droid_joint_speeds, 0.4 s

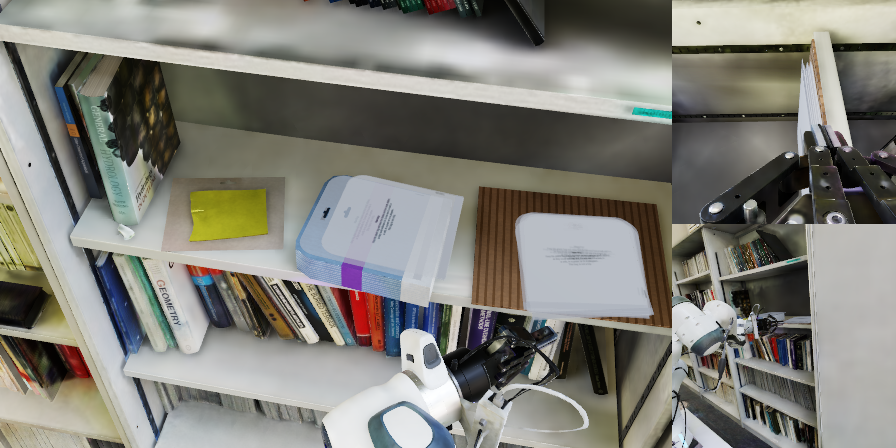R joints 89 -54 -79 -133 -144 85 19, 630 -228 459, 55 -84 1, 0 -1 -100, 0. Camera -5 -4 1354, 68 7 -73, 9 -100 -1

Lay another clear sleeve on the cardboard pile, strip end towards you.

[0.12, 0.02, -0.08, 0.12, 0.00, 0.02, 0.00, 1.00]
